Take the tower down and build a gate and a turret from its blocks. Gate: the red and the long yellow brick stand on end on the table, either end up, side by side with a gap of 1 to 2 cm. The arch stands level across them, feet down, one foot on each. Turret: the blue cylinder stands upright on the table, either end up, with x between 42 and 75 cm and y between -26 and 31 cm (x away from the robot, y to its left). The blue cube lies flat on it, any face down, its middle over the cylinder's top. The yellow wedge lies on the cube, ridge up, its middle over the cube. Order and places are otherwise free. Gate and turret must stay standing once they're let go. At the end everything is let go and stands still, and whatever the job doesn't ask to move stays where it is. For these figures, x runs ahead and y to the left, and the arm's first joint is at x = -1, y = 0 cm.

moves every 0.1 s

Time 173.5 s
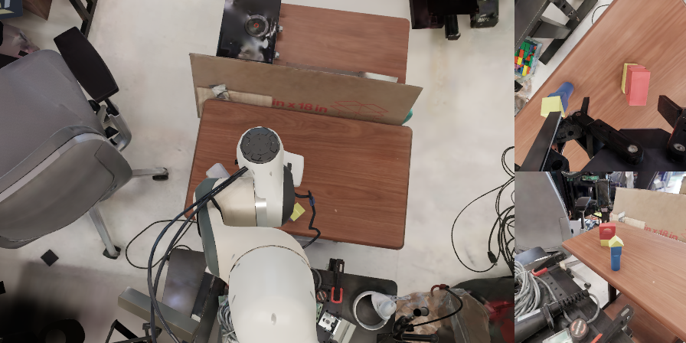C578 R509779303501600500441501581088e513638213

R484526524500502501500
R488524519
R490523515
R491522512
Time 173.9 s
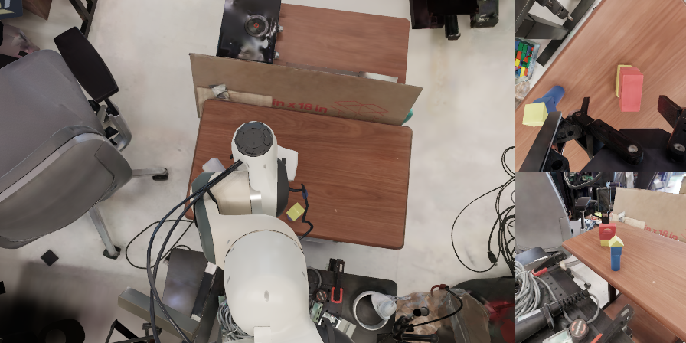C578 R508784306501600499442501582088e512641218

R492522511
R492521511
R492521511
R491521512
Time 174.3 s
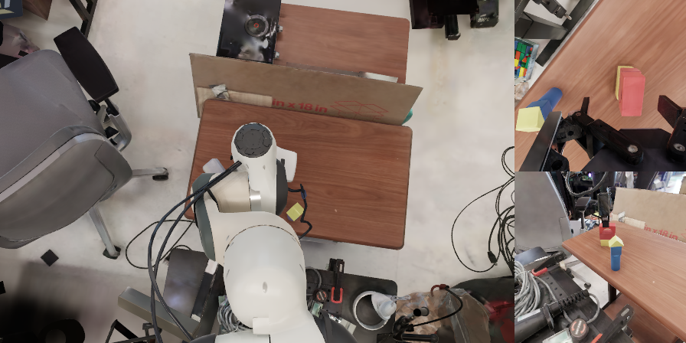C578 R507787307501600499442501582088e512643220

R491520511
R491517511
R492514510
R492512510
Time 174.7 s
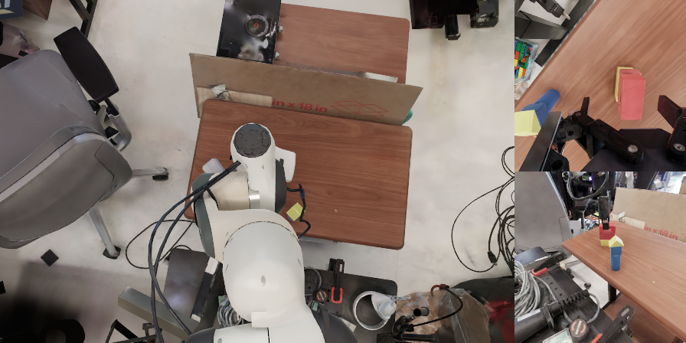C578 R507789307501600499442501582088e511644221

R493511509
R493511509
R494510508
R495508506
